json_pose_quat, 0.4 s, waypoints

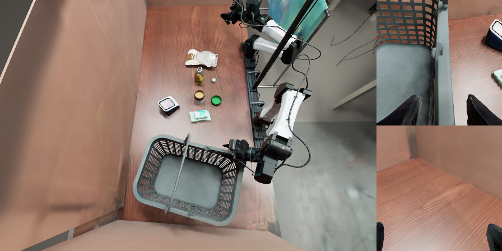R 178 -424 235, 70 -67 -26, -69 -72 -1, 88. L 262 480 293, 84 -22 -50, -24 -97 3, 36. Camera 411 651 1072, 1 -35 -94, -100 0 -1
{"right": {"position": [0.178, -0.424, 0.235], "rotation": [0.225, 0.735, -0.297, 0.567], "gripper": 0.088}, "left": {"position": [0.262, 0.480, 0.293], "rotation": [0.072, 0.861, -0.099, 0.495], "gripper": 0.036}}

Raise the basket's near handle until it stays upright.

{"right": {"rotation": [0.224, 0.735, -0.297, 0.566]}, "left": {"position": [0.258, 0.478, 0.287], "rotation": [0.066, 0.863, -0.099, 0.491]}}
